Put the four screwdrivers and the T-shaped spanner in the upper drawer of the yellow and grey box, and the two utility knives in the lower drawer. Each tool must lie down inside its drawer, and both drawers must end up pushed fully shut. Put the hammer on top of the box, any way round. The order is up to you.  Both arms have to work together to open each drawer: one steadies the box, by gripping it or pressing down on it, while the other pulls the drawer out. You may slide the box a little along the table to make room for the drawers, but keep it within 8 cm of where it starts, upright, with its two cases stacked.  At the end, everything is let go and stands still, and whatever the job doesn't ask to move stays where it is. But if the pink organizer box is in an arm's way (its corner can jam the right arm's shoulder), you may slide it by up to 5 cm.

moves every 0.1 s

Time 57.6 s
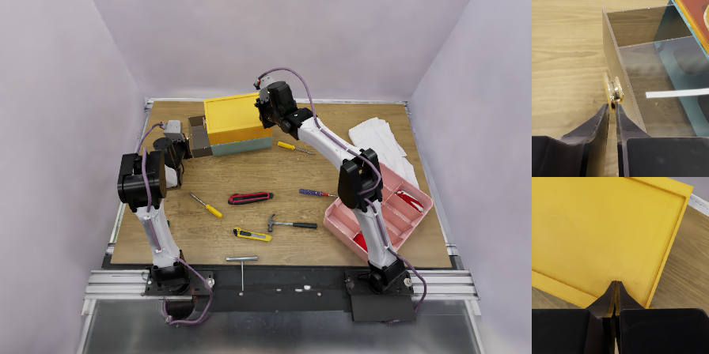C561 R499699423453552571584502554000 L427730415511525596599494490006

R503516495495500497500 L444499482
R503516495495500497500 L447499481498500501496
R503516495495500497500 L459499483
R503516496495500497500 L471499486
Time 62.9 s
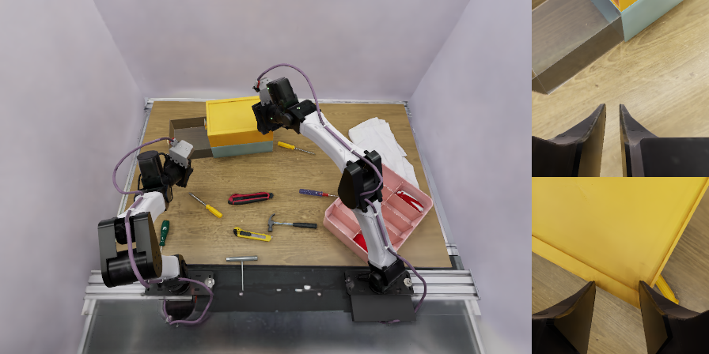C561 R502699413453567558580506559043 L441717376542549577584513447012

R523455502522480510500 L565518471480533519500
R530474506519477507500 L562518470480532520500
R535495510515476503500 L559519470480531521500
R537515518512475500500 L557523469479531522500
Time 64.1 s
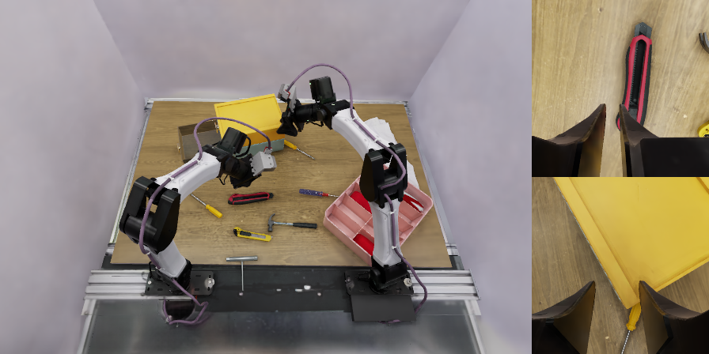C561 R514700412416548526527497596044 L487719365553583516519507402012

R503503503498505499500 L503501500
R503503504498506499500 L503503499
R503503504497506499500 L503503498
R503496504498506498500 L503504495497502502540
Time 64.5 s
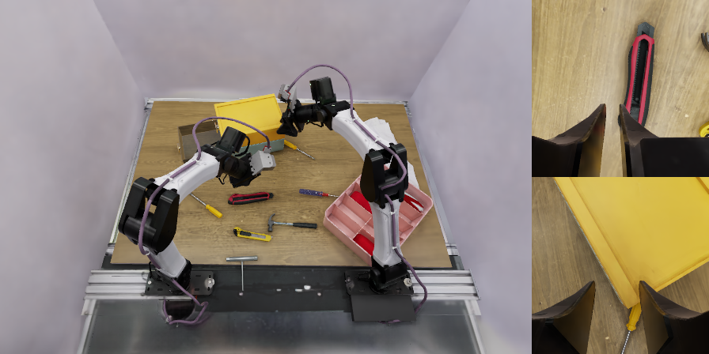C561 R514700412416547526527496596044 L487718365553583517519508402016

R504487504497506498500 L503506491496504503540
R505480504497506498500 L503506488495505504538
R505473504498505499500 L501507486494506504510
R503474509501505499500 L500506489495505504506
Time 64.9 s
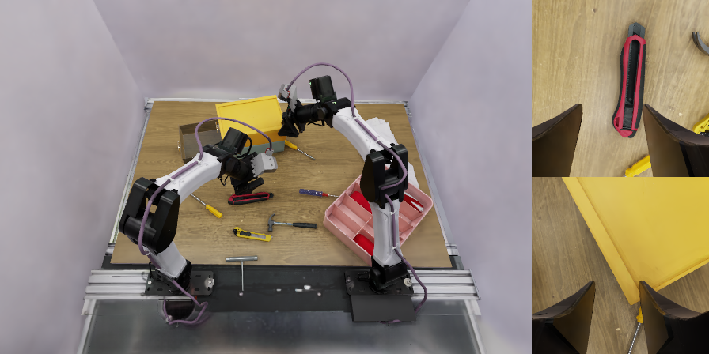C561 R515699409418552522528504596044 L488718363552584514517506402058

R501469513505504501500 L500507489494505504500
R499465517508504501500 L500507489494505504500
R499462519510504502500 L501507489494505504500
R498462521511503503500 L500508490495505504500
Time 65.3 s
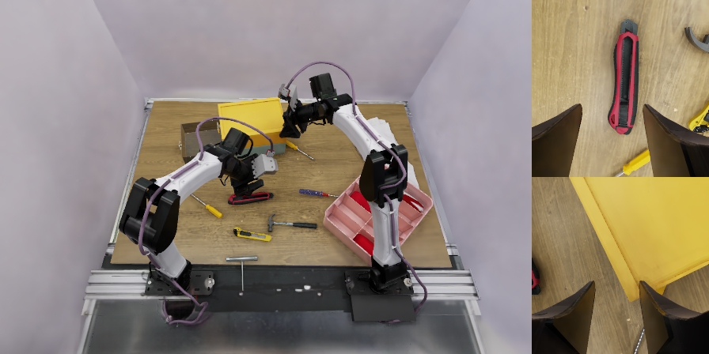C561 R516699407419556519529510595044 L488718361551585511514504401059

R497459522513503503500 L500509490495504504500
R496457524515503504500 L500509491495504503500
R495454524516503504500 L500509491495504503500
R496452525517503504500 L500509491495504504500
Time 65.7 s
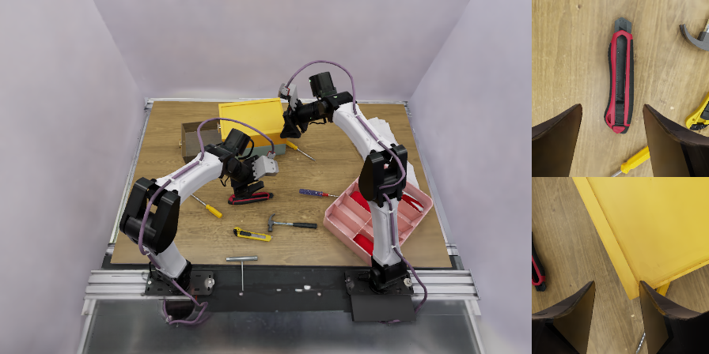C561 R517698406420558518530512595044 L488718360550586509513503401059

R496449526517503505500 L500509490494505504500
R495450528518502505500 L500509491494504503500
R494453529520502505500 L500509493495504503500
R493456529520502505500 L500508494496503502500
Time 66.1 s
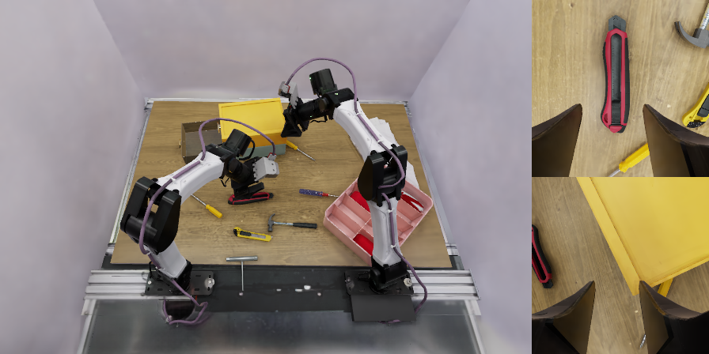C561 R517696405421559517530514594044 L488719359549587507511502401059

R493457529520502506500 L500507495496503502500
R493457530521502506500 L500507495496503502500
R493456531521502506500 L500507495496503502500
R492457530521502506500 L500507495496502502500
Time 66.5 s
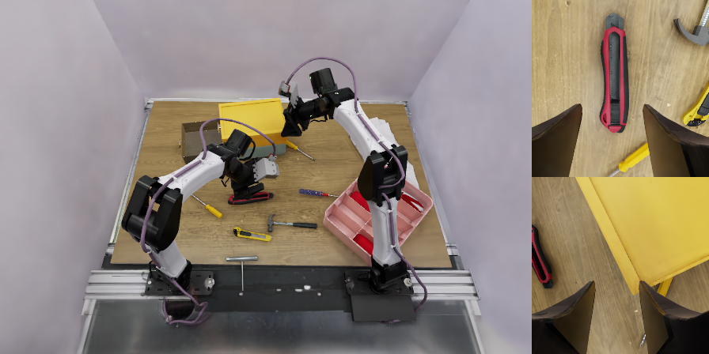C561 R517694406421558518531513594044 L487720358548587505510500400059

R493460528520501506500 L501504496497501501500
R494470523517501505500 L502501498
R496479517512501503500 L502499499
R496483513510500503500 L501498500
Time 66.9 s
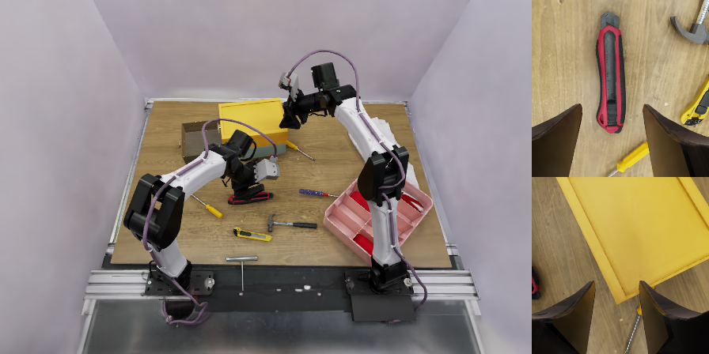C561 R516689410419554524532505595044 L488721358547588503509499400059

R497485509508500502500
R498489507506500502500
R499492503504500501500
R500495501
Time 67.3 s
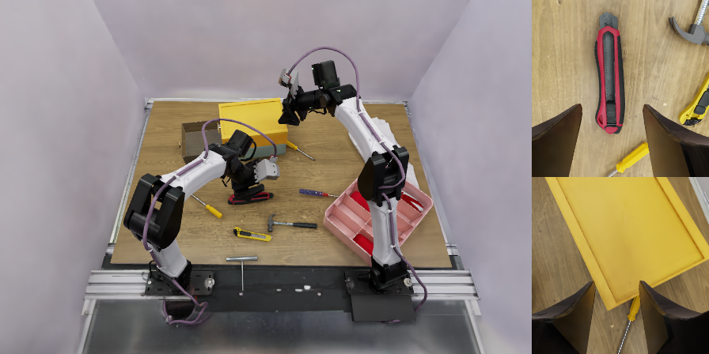C561 R515687413418550528532500595044 L488721358548588503509498400059

R500496498
R501498497
R501498497
R501499497
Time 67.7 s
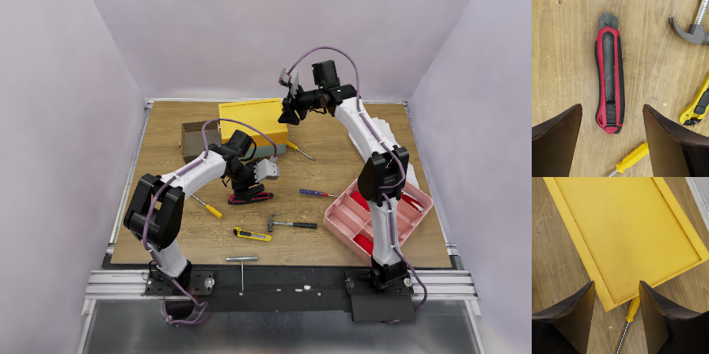C561 R515686413418550528532499595044 L488721358548588503509498400059

R501499497
R501500497
R501502497
R500505498
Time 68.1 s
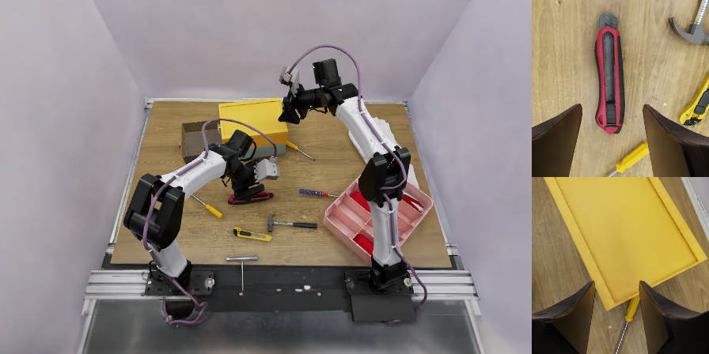C561 R515684413418549529532498595044 L488721358548588503509498400059

R500507498
R501506499
R501506499
R500504500
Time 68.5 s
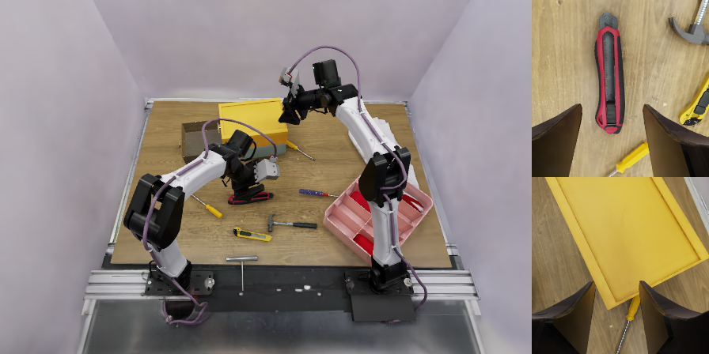C561 R515685413418550528532499595044 L488721358548588503509498400059

R500503500
R500503500
R500502500
R500502500
hold
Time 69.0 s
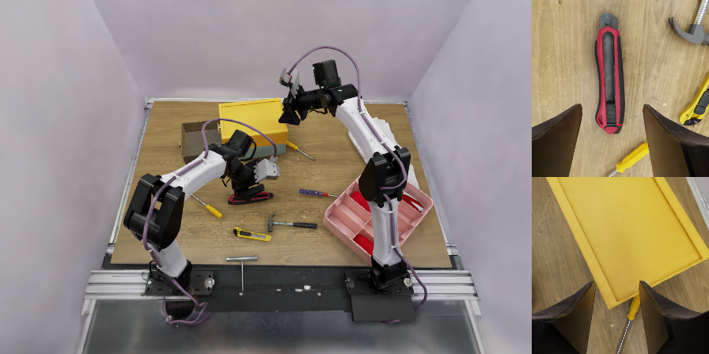C561 R516685412418550528532499595044 L488721358548588503509498400059

R507501505500498503460
R513501509500497505460
R529501519501493511468
R543501529502490517500
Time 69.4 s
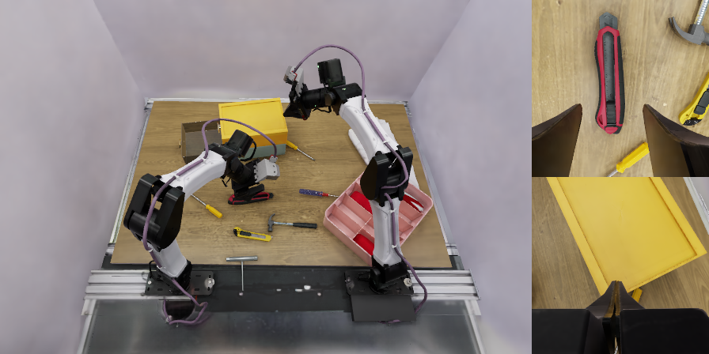C561 R520684415416546527531500595000 L488721358548588503509498400059

R547514535502487520500
R544529533501485521500
R522547519499486516500
R503555508499487511500
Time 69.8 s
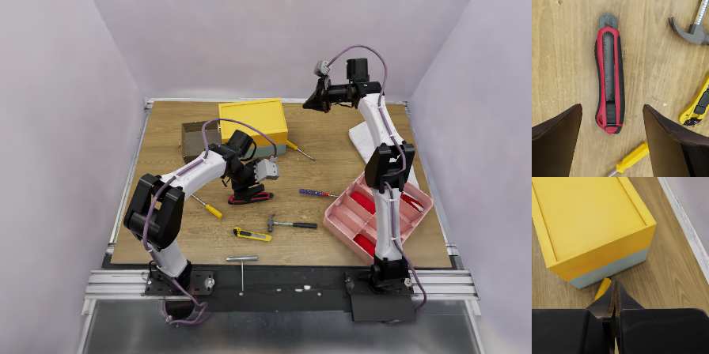C561 R537692427409533524527505596000 L488721358548588503509498400059

R489556501500490507500
R483553503504491506500
R484554504504493505500
R485553505504495504500
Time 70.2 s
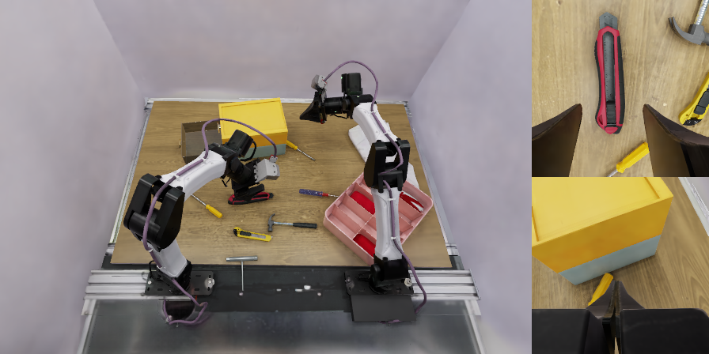C561 R535706427407530520523506597000 L488721358548588503509498400059

R486548504503496503500
R485543502503496503500
R483541501502496503500
R483541499500497503500
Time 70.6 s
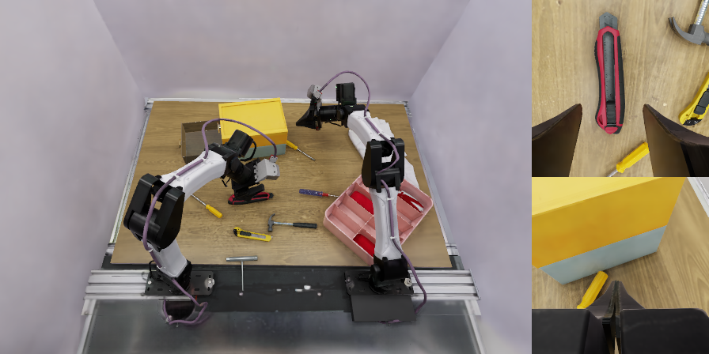C561 R532715428406529519521503598000 L488721358548588503509498400059

R485538499499497503500
R488534498498497502500
R491526498498498502500
R494521498498498502500
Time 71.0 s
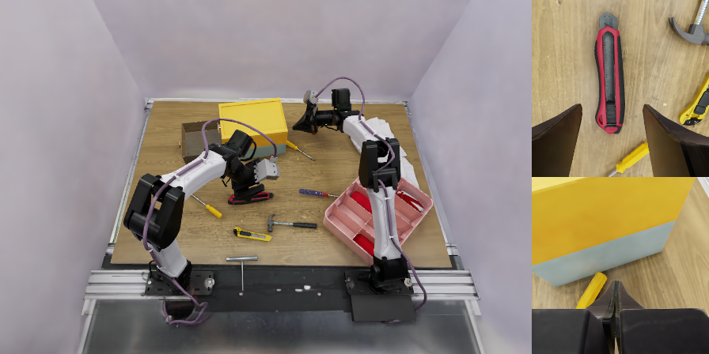C561 R530721428406528519520502598000 L488721358548588503509498400059

R495518497498498502500
R495516497498498501500
R495517496497498501500
R495517496497498501500
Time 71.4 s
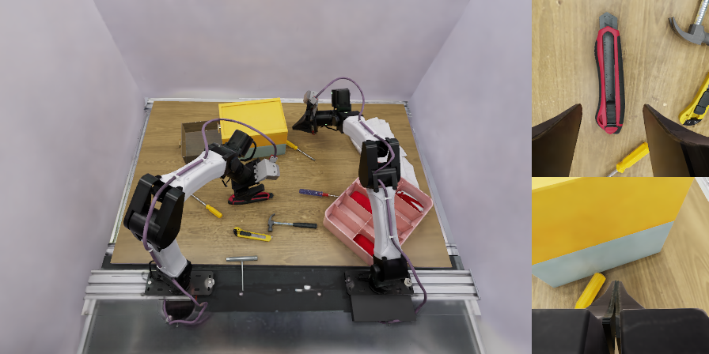C561 R530721428406528519520502598000 L488721358548588503509498400059

R495517496497498501500
R496513496497498501500
R497506496
R498499498
